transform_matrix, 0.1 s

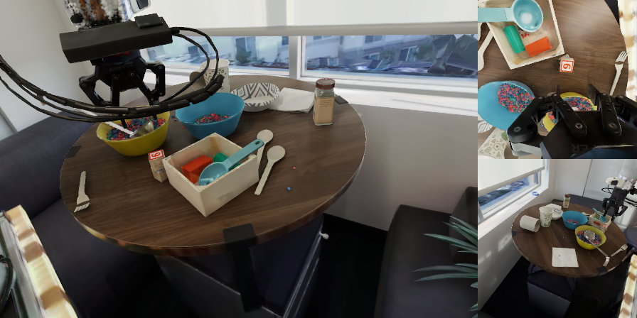R 389 -110 135, 1 7 -100, -95 32 2, 52. Camera 227 -583 354, 51 62 -60, 71 -70 -11
matrix: -0.322 -0.947 0.006 0.389 -0.944 0.322 0.071 -0.110 -0.069 0.017 -0.997 0.135; gripper: 0.052

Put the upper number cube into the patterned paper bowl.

matrix: -0.386 -0.923 -0.003 0.389 -0.922 0.386 0.009 -0.124 -0.007 0.006 -1.000 0.124
